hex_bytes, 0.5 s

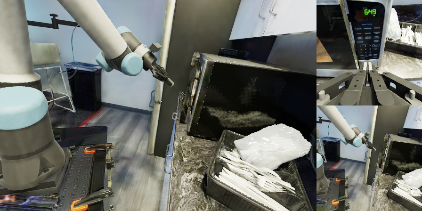R 71 162 621, 80 58 -17, -22 3 -97, 1. Camera 382, 5 41 91, 99 -12 0

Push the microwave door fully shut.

7CF6DA88F83A9547C6FFF
